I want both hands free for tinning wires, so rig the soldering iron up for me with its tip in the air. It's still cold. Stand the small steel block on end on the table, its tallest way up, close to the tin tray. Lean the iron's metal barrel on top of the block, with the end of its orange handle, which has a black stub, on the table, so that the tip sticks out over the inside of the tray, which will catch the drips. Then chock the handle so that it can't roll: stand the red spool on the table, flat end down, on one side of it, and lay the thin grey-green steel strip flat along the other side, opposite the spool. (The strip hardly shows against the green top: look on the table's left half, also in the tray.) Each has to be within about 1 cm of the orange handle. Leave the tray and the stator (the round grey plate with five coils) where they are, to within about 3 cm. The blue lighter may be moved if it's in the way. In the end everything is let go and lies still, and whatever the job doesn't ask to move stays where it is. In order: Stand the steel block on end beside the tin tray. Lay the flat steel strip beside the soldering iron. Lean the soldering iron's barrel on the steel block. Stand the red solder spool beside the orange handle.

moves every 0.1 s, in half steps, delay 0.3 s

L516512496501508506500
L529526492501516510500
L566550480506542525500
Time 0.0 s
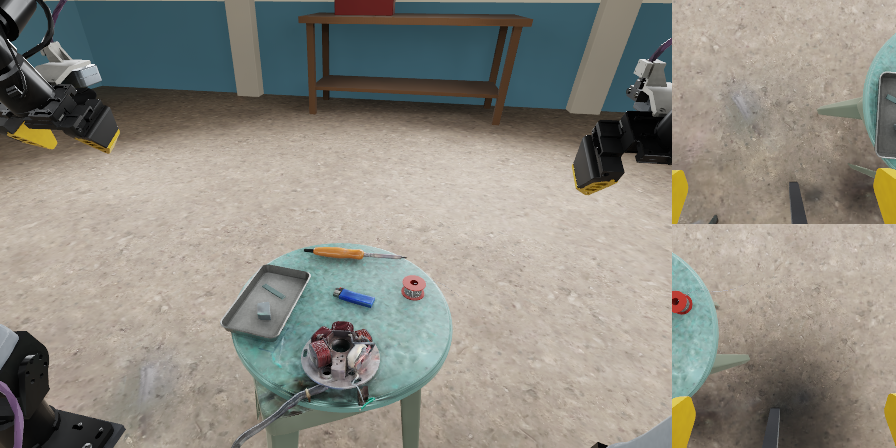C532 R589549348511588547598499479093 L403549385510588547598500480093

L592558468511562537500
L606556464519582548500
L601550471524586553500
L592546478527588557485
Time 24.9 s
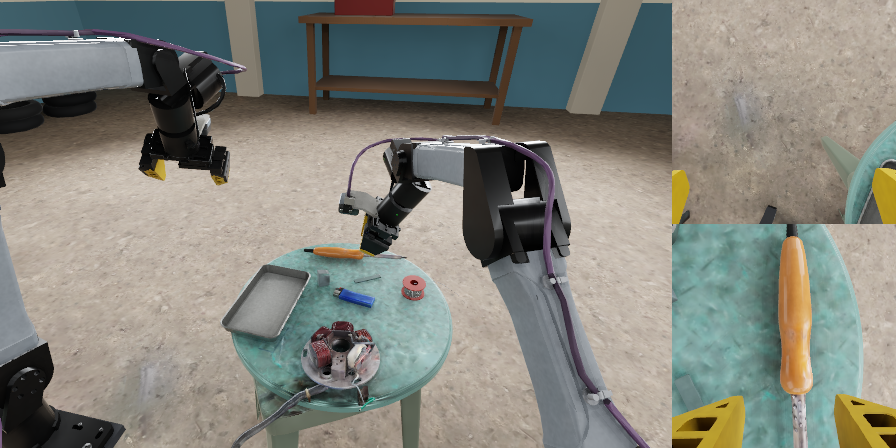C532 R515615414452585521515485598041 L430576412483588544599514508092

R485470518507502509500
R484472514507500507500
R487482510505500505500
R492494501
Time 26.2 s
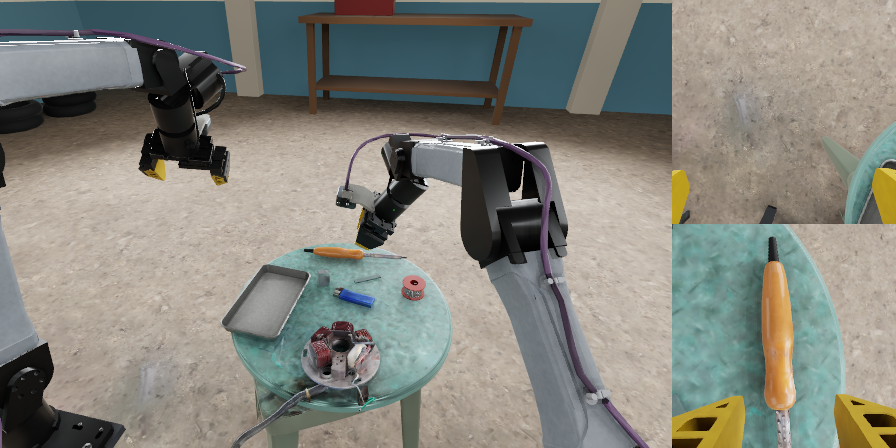C532 R512612417448582524517482597041 L430576412483588544599514508092

R482558503492498497500
R492534501
R497520505
R500516502
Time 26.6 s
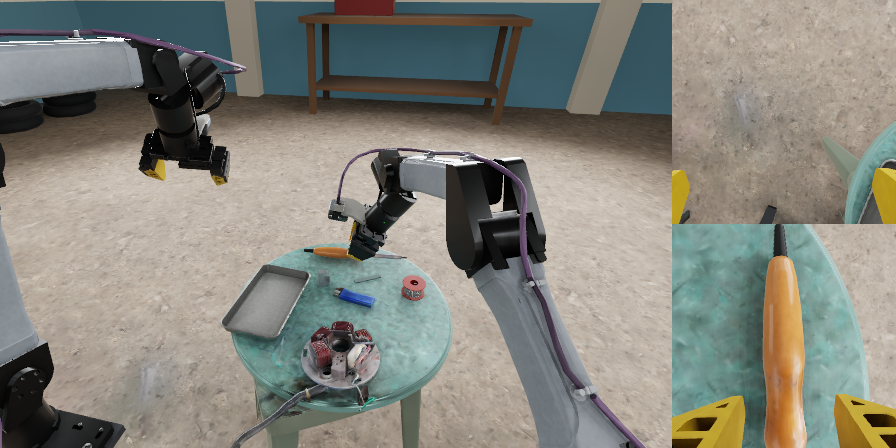C532 R508621418448583520514485598041 L430576412483588544599515508092

R500516500
R502516498498500498495
R502516498498500498495
R502514498498500498490
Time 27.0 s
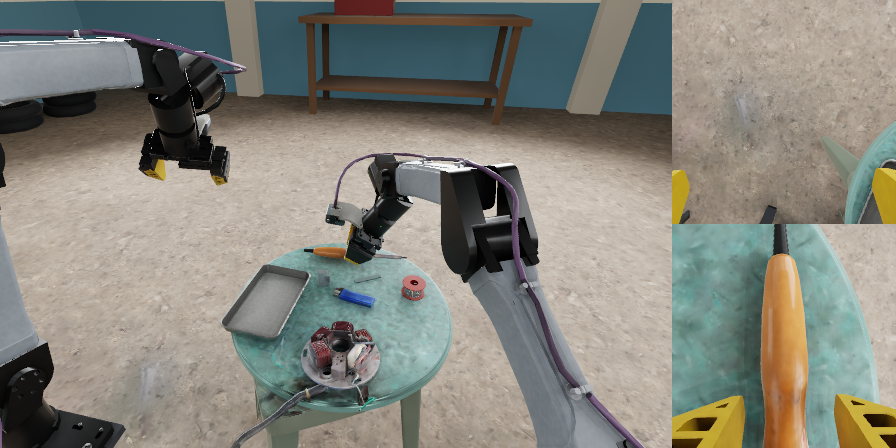C532 R507623419448583520514485598041 L430576412483588544599515508092

R502514498498498498492
R502512498498500498486
R500506498500500498489
R500502498500500498488
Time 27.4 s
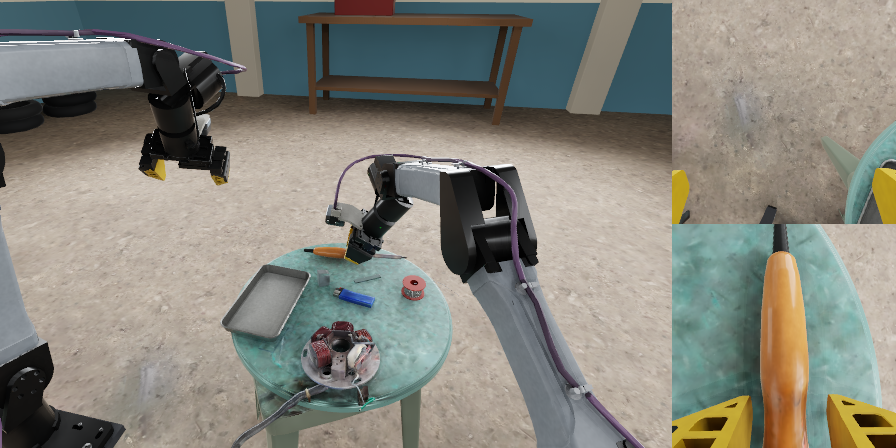C532 R507624419448583520514486598032 L430576412483588544599515508092

R502502498500500498489
R500484502504500499490
R499466506506500499490
R499456506496520499490
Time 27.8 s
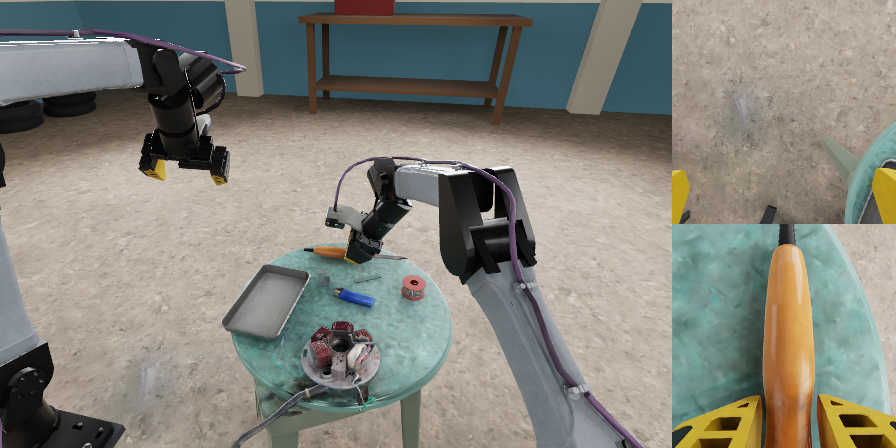C532 R507625419448583519514486598024 L430576412483588544599515508092

R499446504484540498490
R503444495469568496490
R508450487459588496490
R514462474451604495490
R520456473452614493490
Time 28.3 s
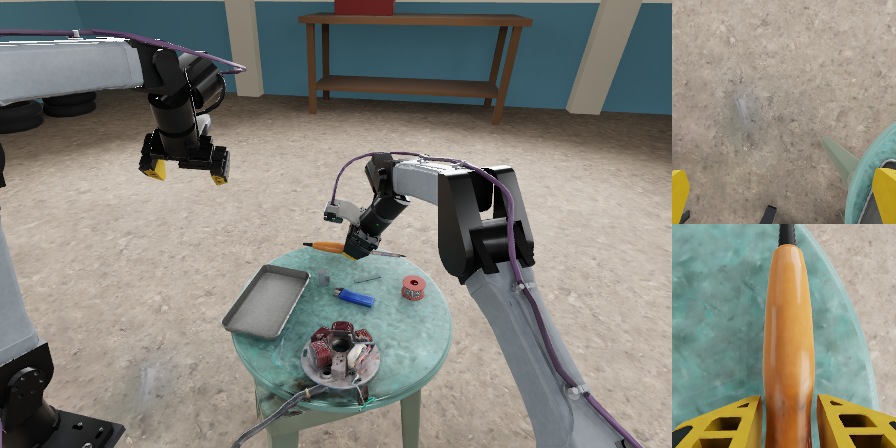C532 R506622420450584521524489597023 L430576412483588544599515508092

R523448474461620494490
R523438478467624493490
R527434476475628494490
R530426473481630493490
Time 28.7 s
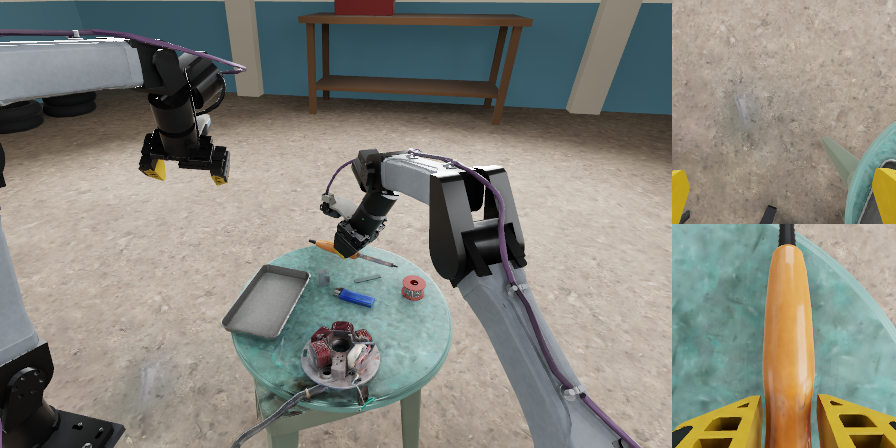C532 R505622415462591519564510576023 L430576412483588544599515508092

R536430470485632492490
R538434470491634493490
R538440468497634494490
R536442468501634494490
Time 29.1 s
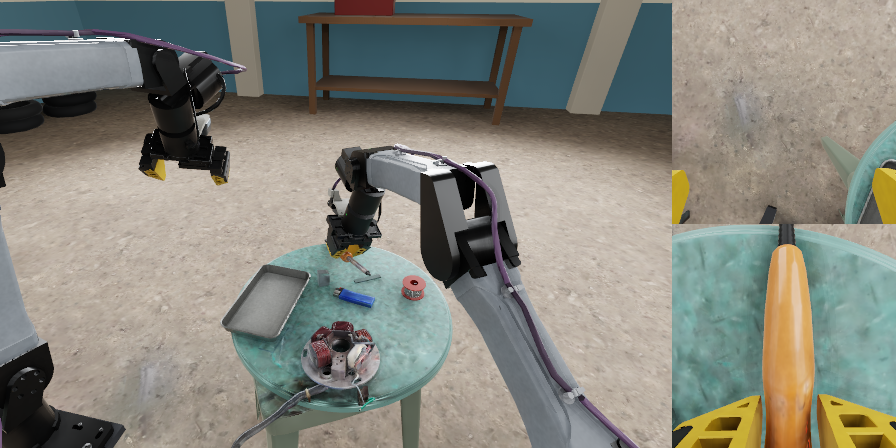C532 R504621411476595521595517527023 L430576412483588544599515508092

R536446470509634495490
R538448472516634496490
R542450472522632497490
R543452476528632498490
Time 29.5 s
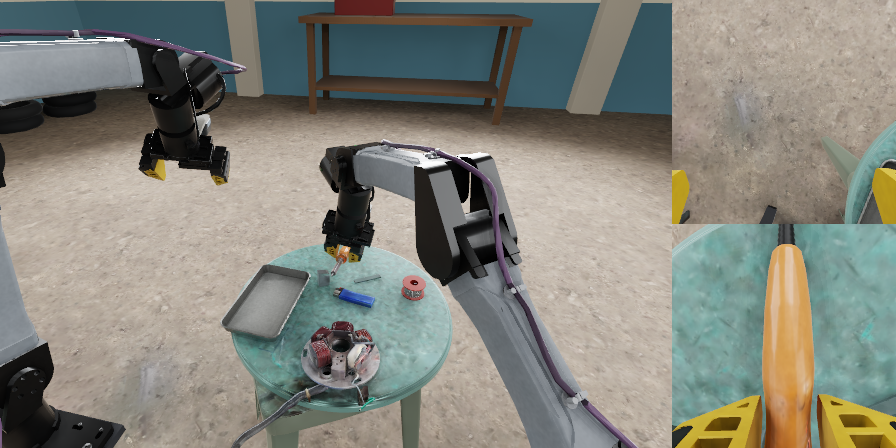C532 R505619407492597524593515467024 L430576412483588544599515508092

R540454486532620499490
R537458493536606499490
R536466499528576496490
R535476501519548493490
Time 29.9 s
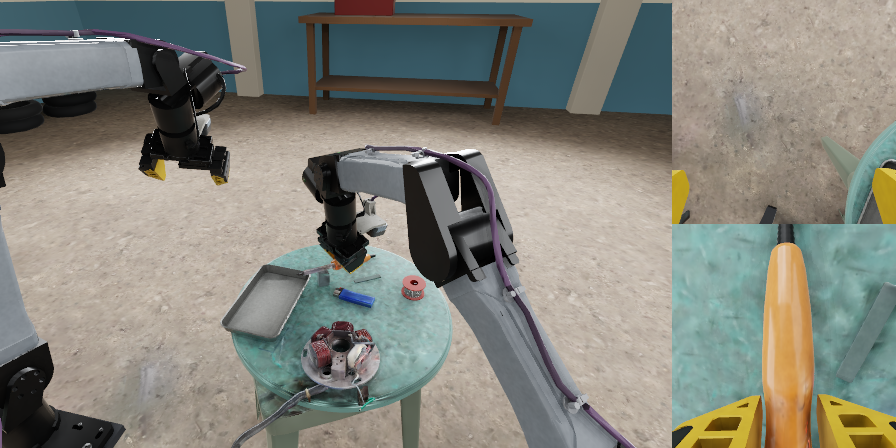C532 R506620401509596527559516421023 L430576412483588544599515508092

R533472503513528492490
R533472503511516490490
R531474502508510489490
R531474502508508489490
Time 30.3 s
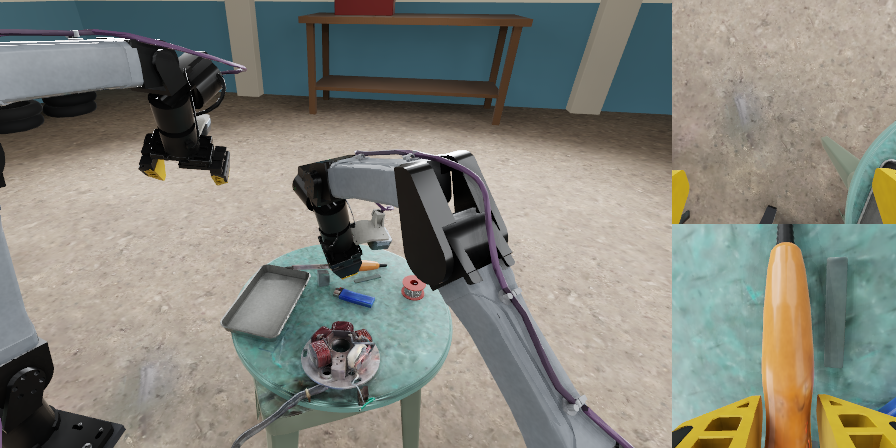C532 R506621401517594530529524407023 L430576412483588544599515508092

R531474502508506489490
R531474502506506489490
R524470500507504491490
R516468502505504495490
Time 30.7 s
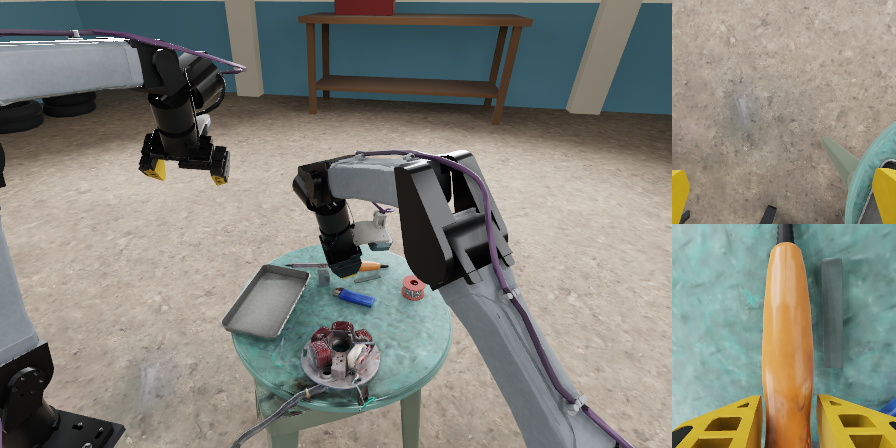C532 R507621401518594530525525407023 L430576412483588544599515508092

R512470500503502495490
R508474501
R504484499
R502492500
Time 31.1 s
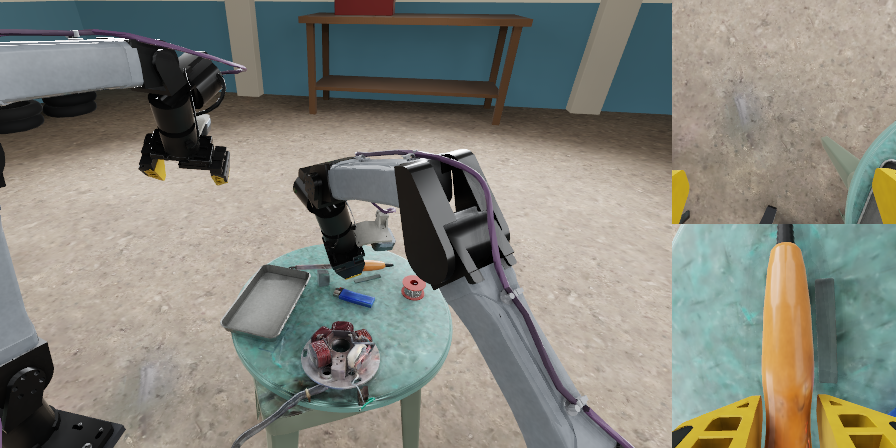C532 R509620401522592532525526407023 L430576412483588544599515508092

R498494502
R497494505
R497494507
R497496505
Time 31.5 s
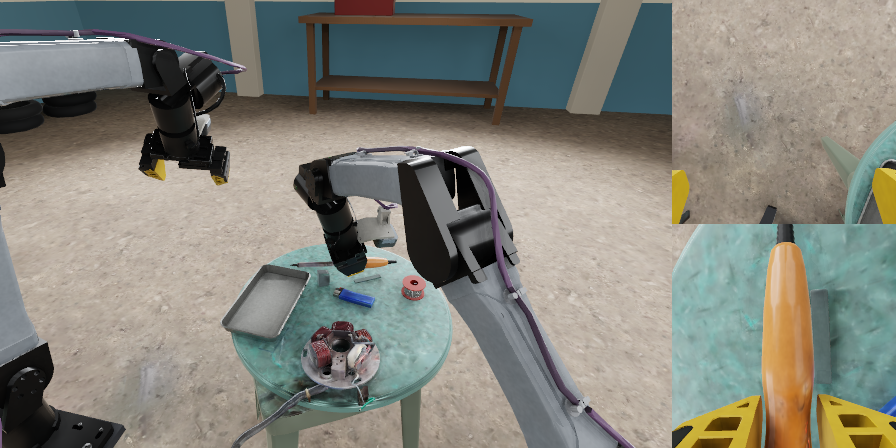C532 R510618400524592531525525407023 L430576412483588544599515508092

hold
hold
R500504500
R500504500
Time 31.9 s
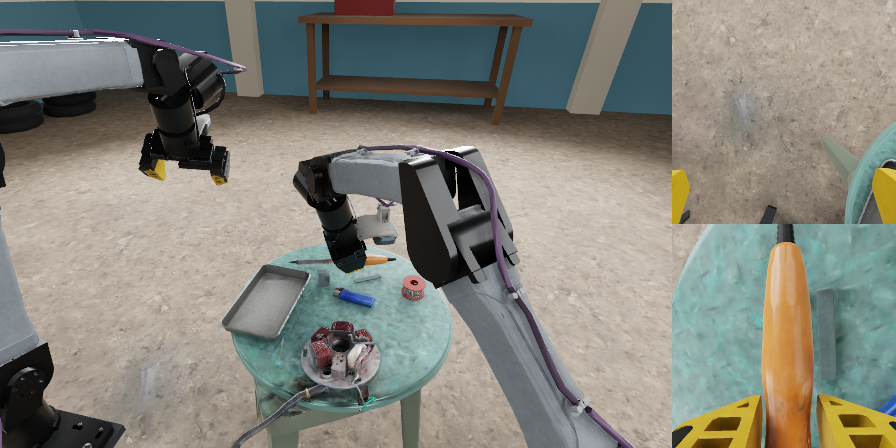C532 R509617401524592532525527407023 L430576412483588544599515508092

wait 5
R502510500
R502518500498498498490
R504524499
R506530501495498497490
R506528501
R506528499
R506528499
R506528499
R506528501
R506528499
R506528499
R504528499
R502528498
R501526496
R501518496
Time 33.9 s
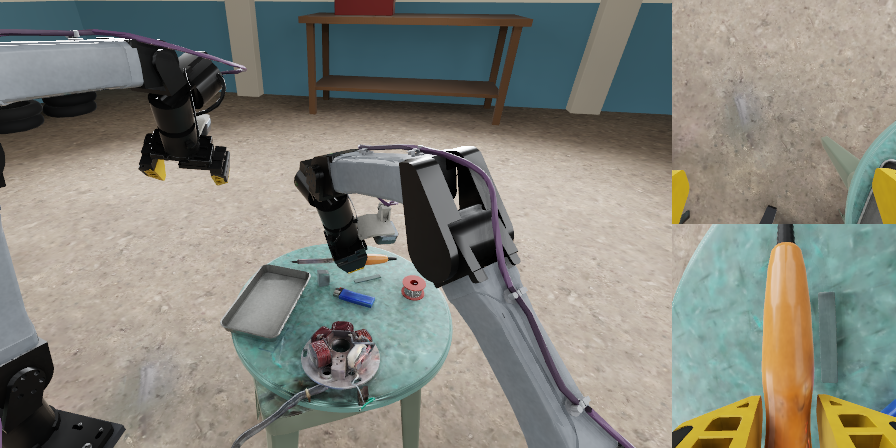C532 R510617401524592532525526407023 L430576412483588544599515508092

R502508498
hold
hold
hold
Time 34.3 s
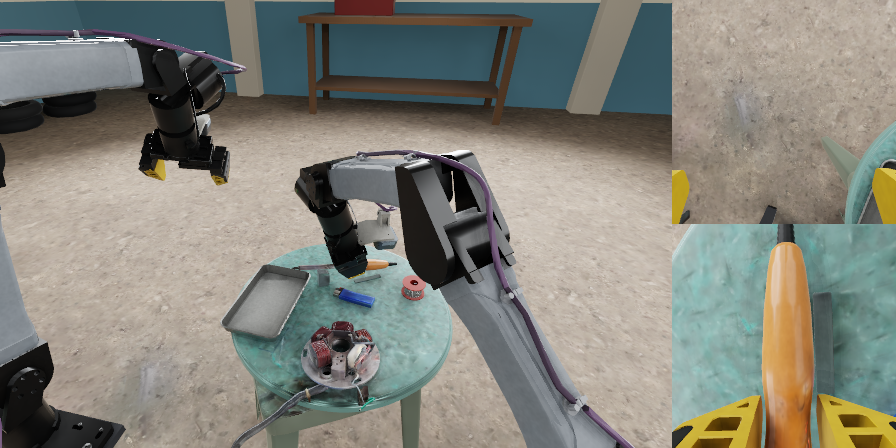C532 R510621401525592531526524407023 L430576412483588544599515508092

R500500498
R502504498498500498490
R502506498
R500506500
R500506500
hold
R500500500500500500506
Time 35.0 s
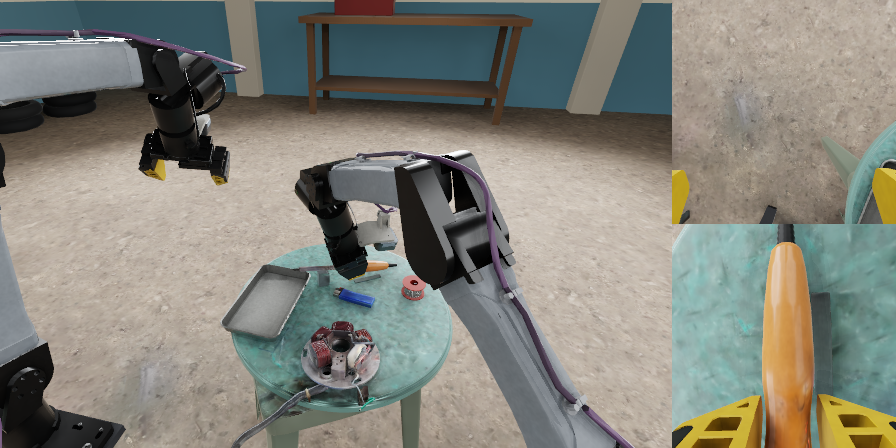C532 R510621401525592530526524406023 L430576412483588544599515508092

hold
R500500500500500500514
R500500500500500500506
R500500500500500500512
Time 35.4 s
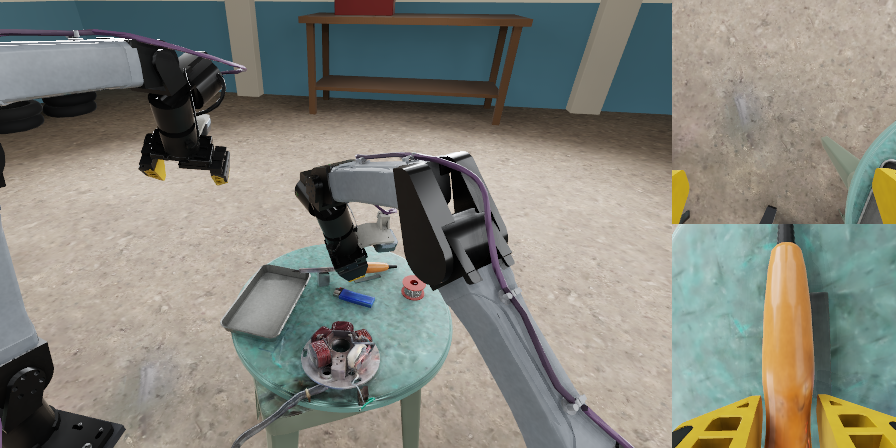C532 R510622400525592530526523406023 L430576412483588544599515508092

R500500500500500500507
R498484500502500502505
R498468500507500503500
R498436500509496505500
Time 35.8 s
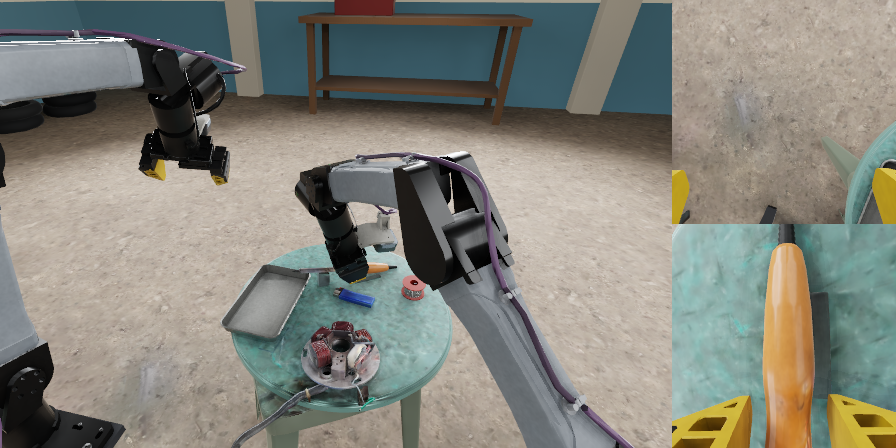C532 R510622400525592530526523406037 L430576412483588544599515508092

R498406498511492506500
R536380483507470503510
R575370463498450498510
R614396449491434495524
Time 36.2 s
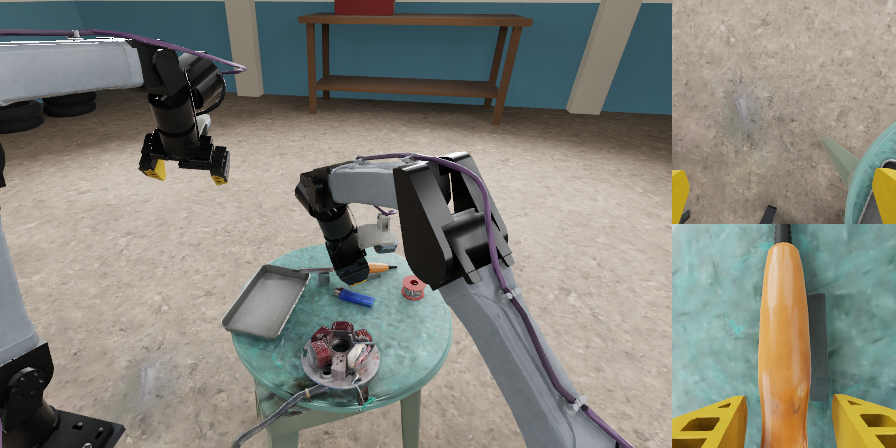C532 R511622400525592530527523406039 L430576412483588544599515508092

R625428453489426496520
R602474463490426497511
R571500473490428499500
R527506494496442503500
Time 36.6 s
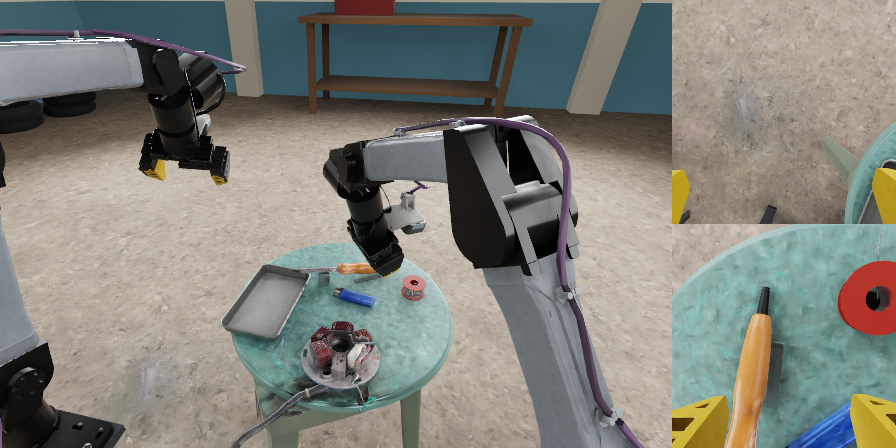C532 R526609393523593530546517413063 L430576412483588544599515508092

R501500506503454506500
R484482516509470509500
R480472515512482510500
R482468513512490510500
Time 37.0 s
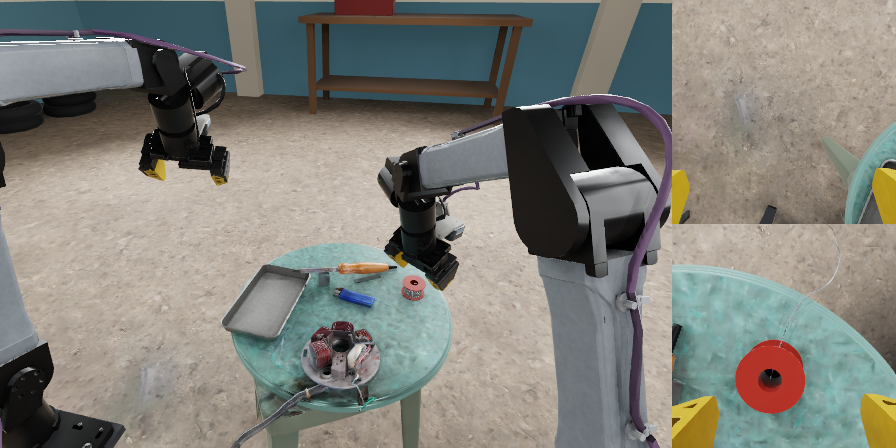C532 R542614386520595524569503427069 L430576412483588544599515508092

R485468510512494510500
R487468506510496511500
R487468506510498511500
R489468506509498509500
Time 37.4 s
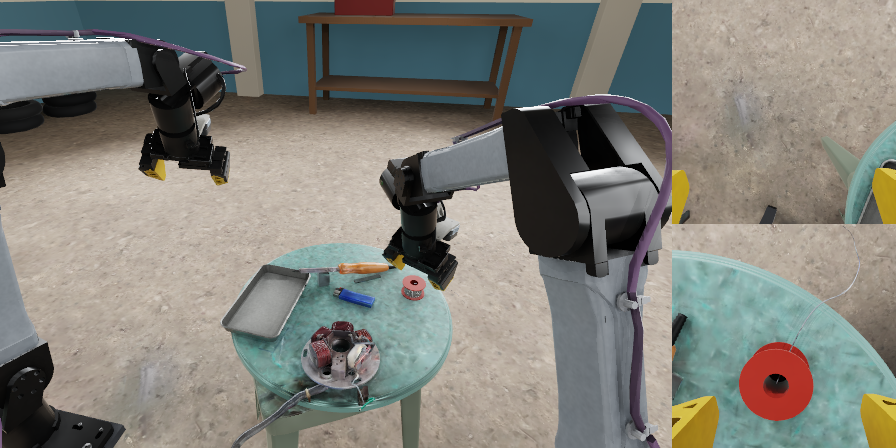C532 R541615387518595526575504434069 L430576412483588544599515508092

R493478505507500505500
R496492503
hold
R500504498
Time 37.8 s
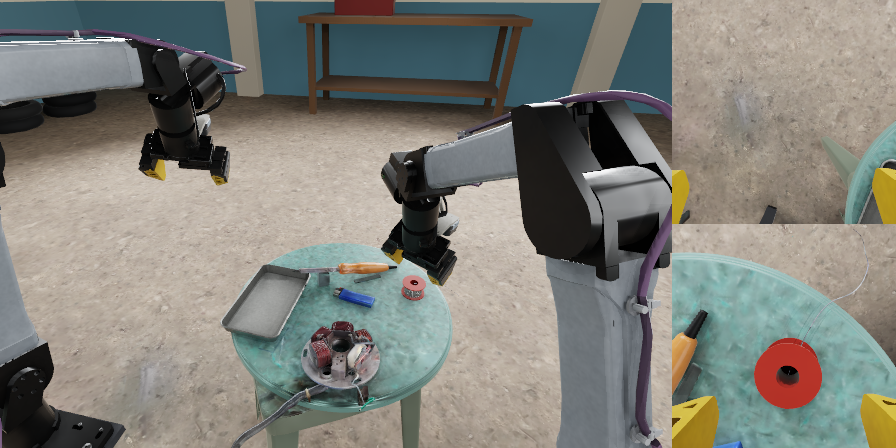C532 R540611388514594530576509435069 L430576412483588544599515508092

R500504500
R500504500
R500504498
R500504498
R500504500
R500504500
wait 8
R502518502496500499500
R503532504492502499500
R505556505487502496500
R506568511485502496500
R506558513487504496500
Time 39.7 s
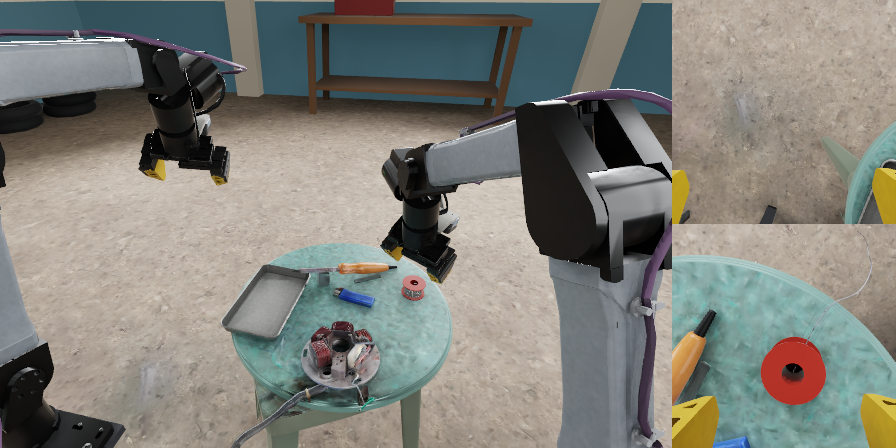C532 R540611388513595530576510436069 L430576412483588544599515508092

R506540513492504497500
R508522513
R508514511498504500500
R510510511
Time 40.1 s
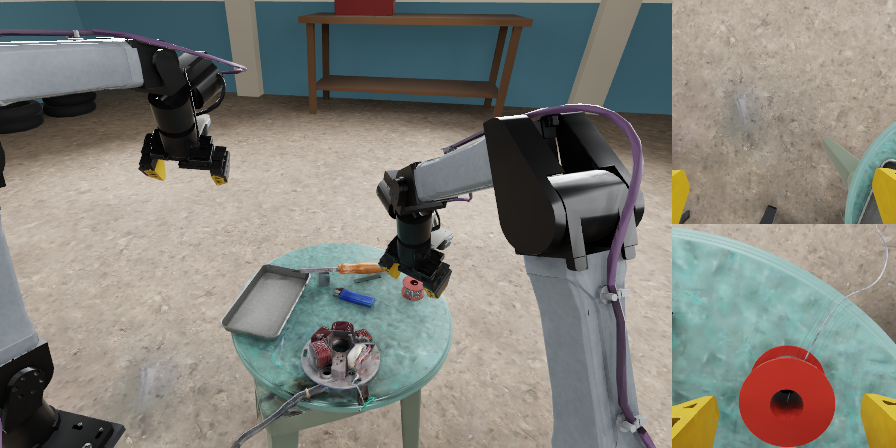C532 R540622388516596521576502435069 L430576412483588544599515508092

R508508511
R505504507500502500495
R505502507500502500495
R503502508500502500489
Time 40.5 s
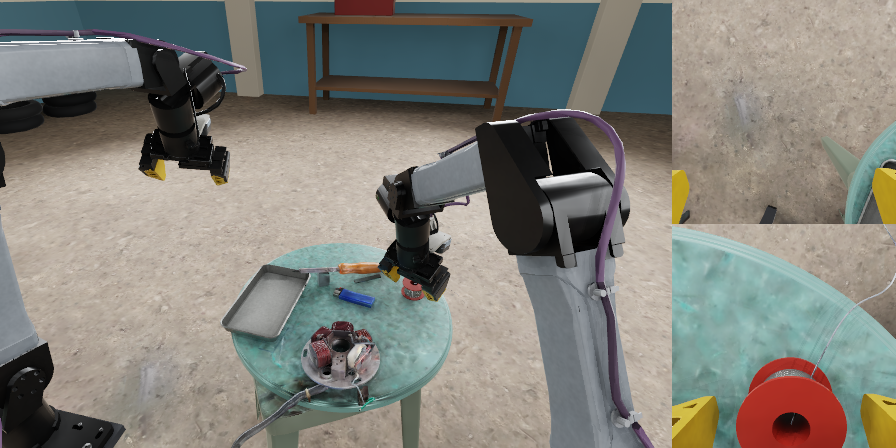C532 R540624389516597520575501434069 L430576412483588544599515508092

R503504508500502500491
R505504503500502500483
R506504499500502500487
R504502499500500500486
